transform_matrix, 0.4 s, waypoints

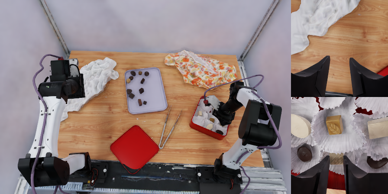R 263 -361 32, -1 24 -97, 91 -40 -11, 23. L 288 335 239, 63 7 -77, 12 -99 0, 32. Camera -168 14 976, 51 3 -86, 4 -100 -1
right matrix: 0.414 0.910 -0.008 0.263 0.884 -0.400 0.241 -0.361 0.216 -0.107 -0.970 0.032; gripper: 0.023
left matrix: 0.767 0.116 0.632 0.288 0.089 -0.993 0.074 0.335 0.636 0.000 -0.772 0.239; gripper: 0.032

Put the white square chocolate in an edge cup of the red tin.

right matrix: 0.411 0.911 0.001 0.267 0.885 -0.400 0.237 -0.362 0.217 -0.096 -0.972 0.034; gripper: 0.013
left matrix: 0.767 0.115 0.632 0.288 0.088 -0.993 0.074 0.335 0.636 -0.001 -0.772 0.240; gripper: 0.031
